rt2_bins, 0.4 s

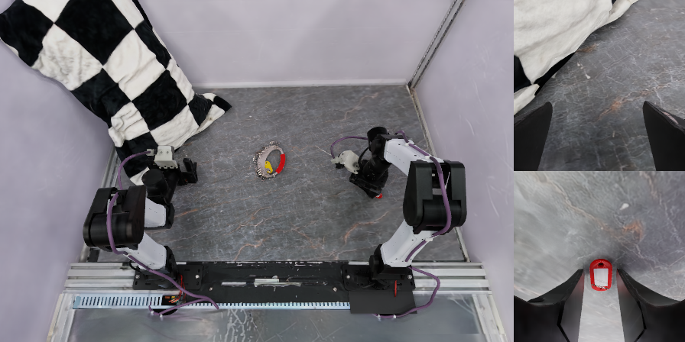R 274 -331 16, 2 7 -100, 88 -47 -2, 33. L 356 300 61, 97 -9 -23, -8 -99 8, 87. Camera -167 14 956, 48 3 -88, 1 -100 -3

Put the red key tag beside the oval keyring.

0 128 128 128 128 127 128 203 128 128 128 128 128 128 0
